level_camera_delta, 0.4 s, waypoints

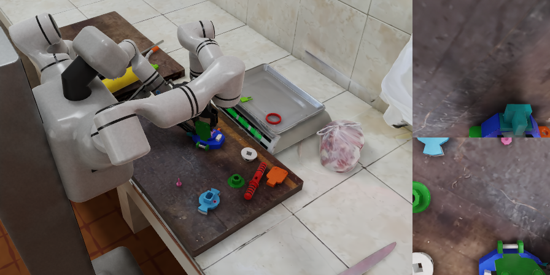R -6 865 989, 5 100 8, -90 1 43, 49. L -31 934 1047, 65 71 -28, 39 0 92, 28. Camera 1010, 0 68 73, 100 0 0

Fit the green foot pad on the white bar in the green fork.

R496518500489502505487 L500500500500500500486
